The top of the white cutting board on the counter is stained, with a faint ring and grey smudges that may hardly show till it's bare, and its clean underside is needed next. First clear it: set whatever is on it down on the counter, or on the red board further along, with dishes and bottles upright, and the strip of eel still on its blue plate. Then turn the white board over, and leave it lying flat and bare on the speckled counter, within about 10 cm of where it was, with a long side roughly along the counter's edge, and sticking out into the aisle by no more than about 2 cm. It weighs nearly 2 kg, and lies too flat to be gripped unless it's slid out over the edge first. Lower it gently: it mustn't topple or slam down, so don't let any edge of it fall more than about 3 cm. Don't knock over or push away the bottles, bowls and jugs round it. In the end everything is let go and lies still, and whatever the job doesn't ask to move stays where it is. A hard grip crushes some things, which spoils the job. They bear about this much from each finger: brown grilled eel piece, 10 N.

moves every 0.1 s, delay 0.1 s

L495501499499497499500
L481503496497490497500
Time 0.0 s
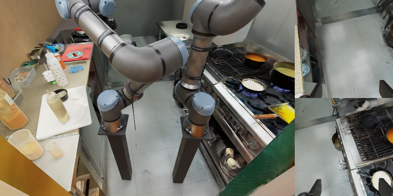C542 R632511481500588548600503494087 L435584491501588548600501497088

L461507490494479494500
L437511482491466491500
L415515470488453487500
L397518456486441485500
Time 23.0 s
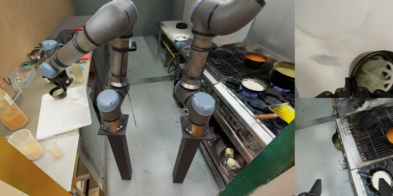C542 R632511481500588548600503494087 L358661446489599498403489480007

L416487529
L389489539
L371496547499500501493
L397500538
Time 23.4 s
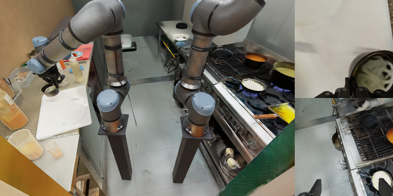C542 R632511481500588548600503494087 L340658452489599498403489480007

L395509541
L401516541
L407520540
L424520534
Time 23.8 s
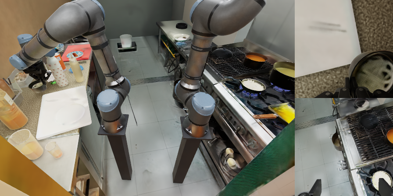C542 R632511481500588548600503494087 L314659462488599498403488480007

L448516523
L470511514
L485507507
L493504504
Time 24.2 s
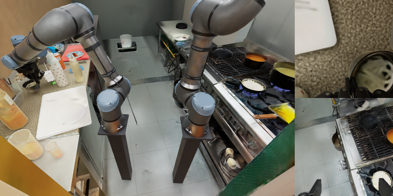C542 R632511481500588548600503494087 L299662468488599498403488480007

L497503502
L499502501
hold
hold
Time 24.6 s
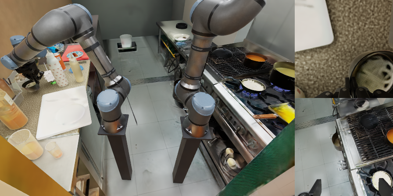C542 R632511481500588548600503494087 L298663469488599498403488480007

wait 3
L500506500
L500512500
L500518500
L501521500
L501522500
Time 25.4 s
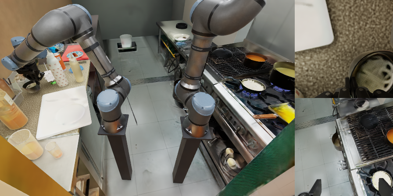C542 R632511481500588548600503494087 L298665469488599497403488480007

L501520500
L500516500
L500513500
L500511500
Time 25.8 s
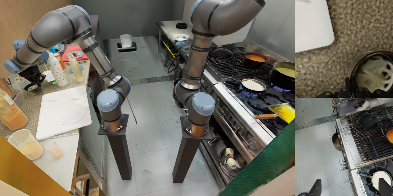C542 R632511481500588548600503494087 L298670469489599497403488480007

L500509500
L500507500500500500514
L500505500500500500511
L500503500500500500511
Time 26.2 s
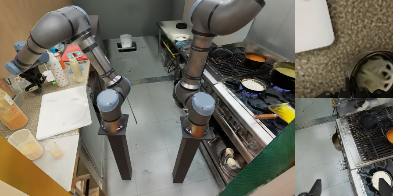C542 R632511481500588548600503494087 L298672469489599497403488480007

L500502500500500500511
hold
hold
hold
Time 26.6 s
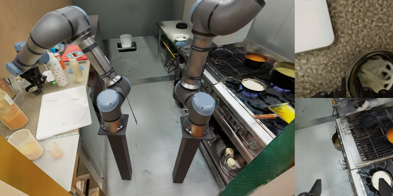C542 R632511481500588548600503494087 L298673469489599497403488480018

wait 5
L501494499
L502488499
L502482499
L502477497500500501494
L502475495500500501494
L502477493500500501494
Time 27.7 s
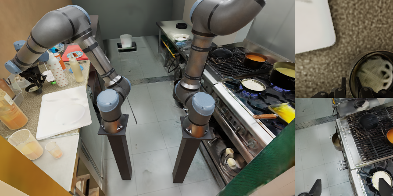C542 R632511481500588548600503494087 L299670469489599497403489480017

L501482494
L500487495
L500492497
L499495498
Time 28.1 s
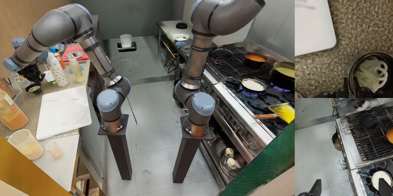C542 R632511481500588548600503494087 L299666468488599497403488480012

L499496499
L499497499
hold
hold
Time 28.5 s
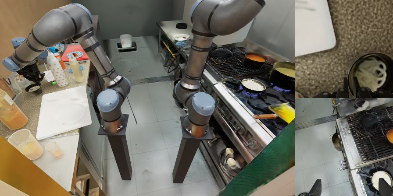C542 R632511481500588548600503494087 L299665467488599497403488480012

hold
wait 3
L503497488500497500500
L508490466500492502500
L511487454499489503500
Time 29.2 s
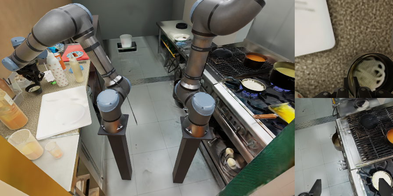C542 R632511481500588548600503494087 L299664466488599497403488479012

L511489459499490502500
L508492471499493502500
L505496483500496501500
L503499492
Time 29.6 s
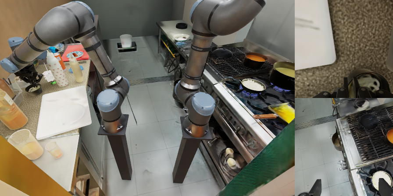C542 R632511481500588548600503494087 L301661457486599496405485472012

L502500496
L501500498
hold
hold
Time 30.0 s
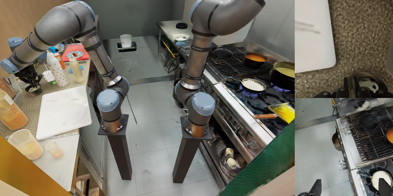C542 R632511481500588548600503494087 L302661455486599495405485471012

hold
L502513489500497500500
L507536466499492502500
L511546454499489503500
L510541459499491502500
L508530470499493501500
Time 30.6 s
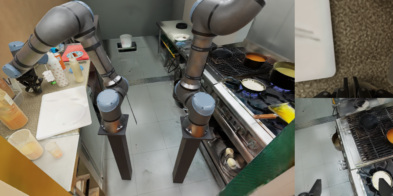C542 R632511481500588548600503494087 L303667450485599495407484466012

L505518483499496501500
L503510491
L502506496
L501504498
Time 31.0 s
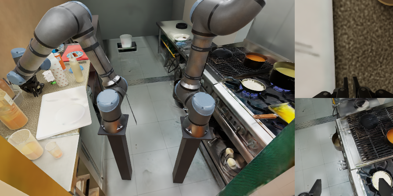C542 R632511481500588548600503494087 L305672444484598494409483462012

L500502499
hold
hold
hold
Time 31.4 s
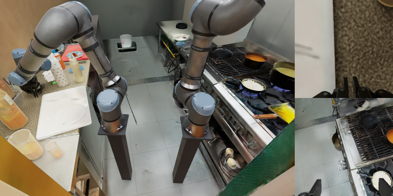C542 R632511481500588548600503494087 L305673444484598493409482462012

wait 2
L500505501
L500511501
L500517501
L501522501
L501524501
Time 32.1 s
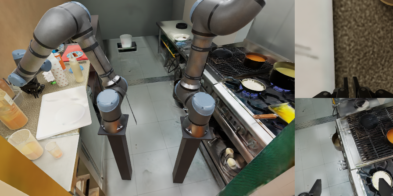C542 R632511481500588548600503494087 L305675444484598493409482462012

L501519500
L503515501
L504510502
L505507503
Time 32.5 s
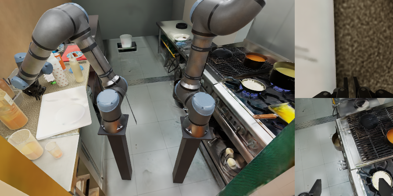C542 R632511481500588548600503494087 L305679444484598493409482462012

L506504504
L507503504
L507502504
L509502505
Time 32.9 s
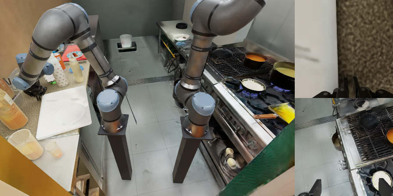C542 R632511481500588548600503494087 L305681444484598493409482462012

L508500505
L510500509500503499500
L513500512500505499500
L515500516500507499500
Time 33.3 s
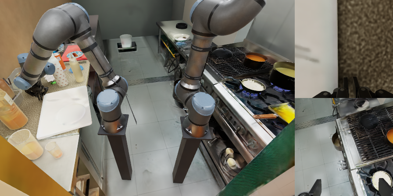C542 R632511481500588548600503494087 L307681446484598493409482462012

L517500518500508500500
L514500515501507500500
L514500516501507500500
L514500516501508500500
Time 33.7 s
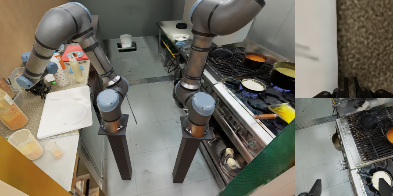C542 R632511481500588548600503494087 L310681449484598494407483468012

L516500518500509500500
L516500519500509500500
L514500516500508500500
L509494511500505500500
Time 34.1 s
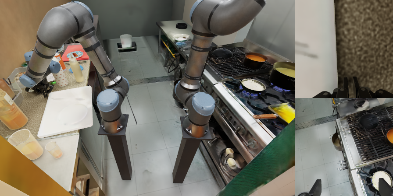C542 R632511481500588548600503494087 L314681453484599495405483474012

L505488507500503500500
L502482504
L501481502
L499481501
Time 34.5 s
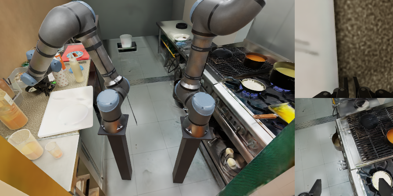C542 R632511481500588548600503494087 L315679455484599495404483477012

L500483500501501500506
L501484500501501500506
L504483499501500500520
L506481499500500501520
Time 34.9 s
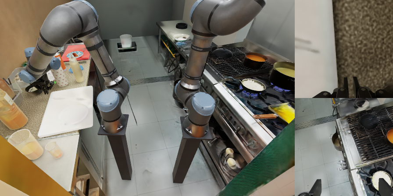C542 R632511481500588548600503494087 L315675455484599496404483477014

L508479498500500501515
L507483499500500501514
L506488499
L504493499
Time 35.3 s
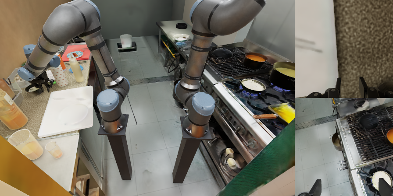C542 R632511481500588548600503494087 L316671455483598496404483477032

L503496500
L502498500
hold
hold
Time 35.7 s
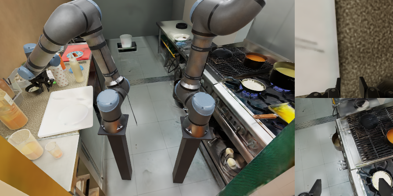C542 R632511481500588548600503494087 L317669455483598496404483477032

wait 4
L505502502499502499500
L522504510494509496500
L548507519488520493500
L579509527481534489500
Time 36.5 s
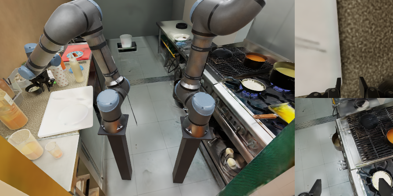C542 R632511481500588548600503494087 L319670456484599495403483480032

L608509529473547485500
L631507526466560482500
L607504517472549485500
L615499508467556483500
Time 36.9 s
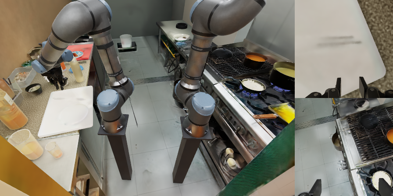C542 R632511481500588548600503494087 L342672463490597480402494517032

L619493498463563482500
L625486488457572480500
L598486487465558484500
L593480480463561484500
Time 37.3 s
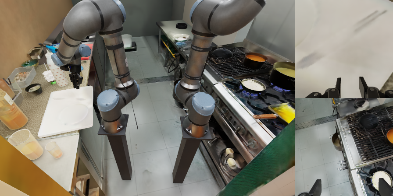C542 R632511481500588548600503494087 L371671464488589457423519561032

L583476475461561485500
L578472472459563485500
L568471472459561486500
L554473476464553489500
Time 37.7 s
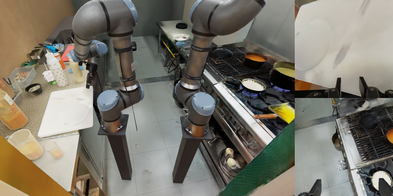C542 R632511481500588548600503494087 L392666459472575440465550579032

L538479482472541492500
L523486488481527495500
L513491493489516497500
L506495496494508498500
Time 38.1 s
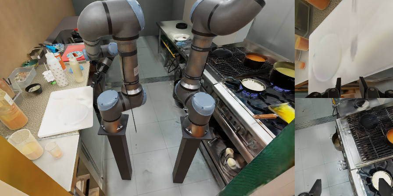C542 R632511481500588548600503494087 L403660454454562437498571571032

L503498498497504499500
L501499499
hold
L501504496496502501500
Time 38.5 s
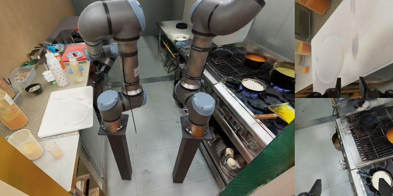C542 R632511481500588548600503494087 L404660454451560437502573568032

L503516486487507505500
L505530472475515510500
L507542460463526516500
L507548455454538521500
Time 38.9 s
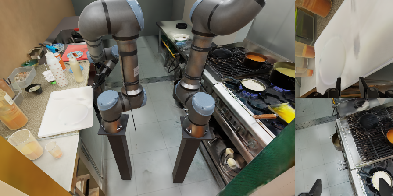C542 R632511481500588548600503494087 L405663450446552434503580560032

L507548457451549522500
L508544464452555520500
L508538473459554515500
L507530482468544509500
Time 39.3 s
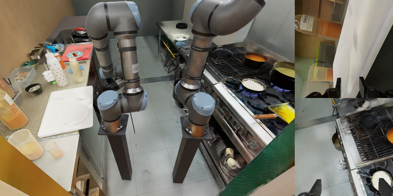C542 R632511481500588548600503494087 L406674440417515446502597523032

L505520489479531505500
L504512494488518502500
L502507497494509501500
L501504498498504501500
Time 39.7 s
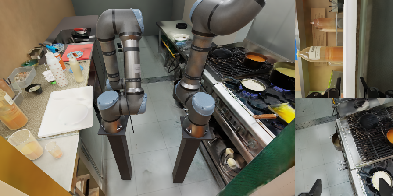C542 R632511481500588548600503494087 L408680437404501471500600501032

L500502499
hold
hold
hold
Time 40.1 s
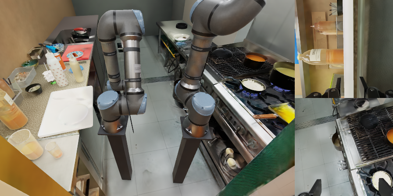C542 R632511481500588548600503494087 L408680436403500474500600500032

hold
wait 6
L495499499
L489499497
L486499496
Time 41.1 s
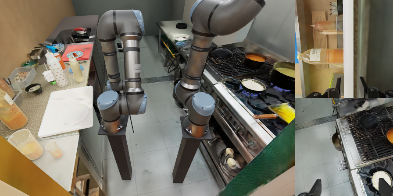C542 R632511481500588548600503494087 L408680436404500473500600500032

L483499495
L480499494
L479499494
L477500493
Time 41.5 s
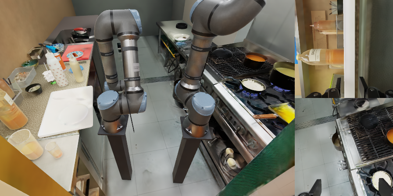C542 R632511481500588548600503494087 L404680435404500473500600500032

L477500493
L476500493
L476500493
L482500494
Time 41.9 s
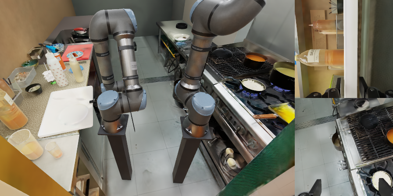C542 R632511481500588548600503494087 L398680434404500473500600501032

L486500496499501500495
L490500496499501500495
L493500497499501500468
L496500498499500500468
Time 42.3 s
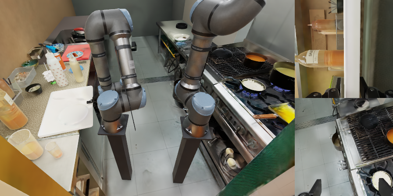C542 R632511481500588548600503494087 L394680433404500474500600501030

L498501499499500500473
L499501499499500500473
L500501499500500500481
L500501499500500500481
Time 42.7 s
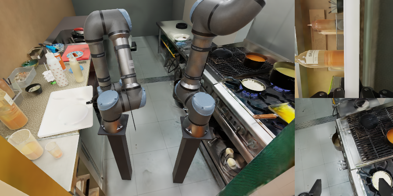C542 R632511481500588548600503494087 L393680433404500473500600500019

L500500499500500500481
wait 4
L500497500500500499490
L500495500500500497490
L499491501501500496490
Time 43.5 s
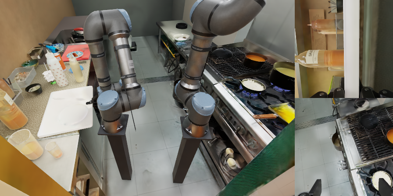C542 R632511481500588548600503494087 L393680432404500474500600500019

L499490501501500495490
L499485501502500494490
L499485501502500495490
L498482501502500494490
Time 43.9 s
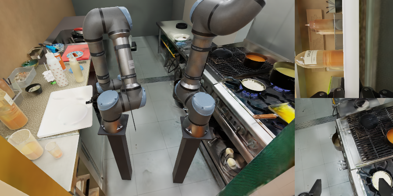C542 R632511481500588548600503494087 L393678432404504474504600500019

L497480501503500493490
L497478501503500491490
L496478501503500491490
L496477500503500490490
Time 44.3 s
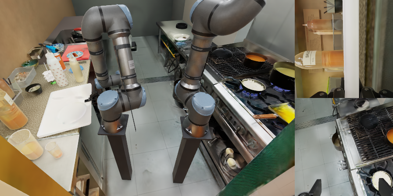C542 R632511481500588548600503494087 L393674432404510474510600502019

L495477500503500490490
L495476500503500490490
L494476499503500490490
L494476499503500490490
